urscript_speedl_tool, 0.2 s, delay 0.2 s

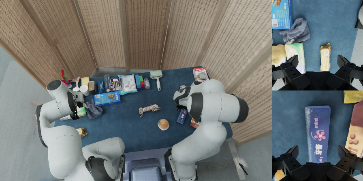R 349 1197 479, -10 97 -21, 90 0 -44, 85. L -405 963 402, 0 100 0, 20 0 -98, 85. Camera 1253, -2 87 50, 100 3 0

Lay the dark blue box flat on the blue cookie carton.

speedl(in_tool([0.005, 0.001, 0.004, -0.02, 0.00, 0.00]), a=5) # right
rq_move(7) # right
speedl(in_tool([0.000, 0.001, 0.003, 0.00, 0.00, 0.00]), a=5) # left
rq_move(0) # left
